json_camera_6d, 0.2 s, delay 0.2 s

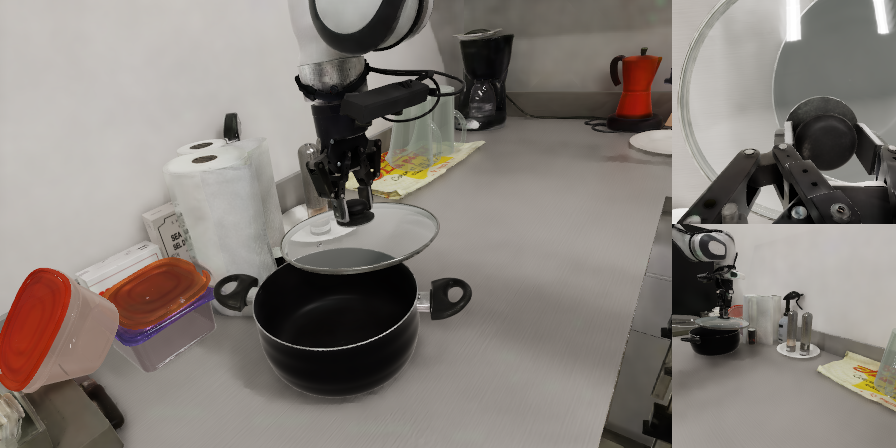R 28 -22 623, 17 92 36, -71 37 -61, 46. Camera 457, -12 -89 -44
{"arm": {"position": [0.028, -0.022, 0.623], "rotation": [0.687, 0.150, -0.711, -0.706, 0.368, -0.605], "gripper": 0.046}}

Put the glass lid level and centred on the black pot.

{"arm": {"position": [0.001, -0.001, 0.589], "rotation": [0.689, 0.149, -0.710, -0.700, 0.393, -0.596], "gripper": 0.005}}
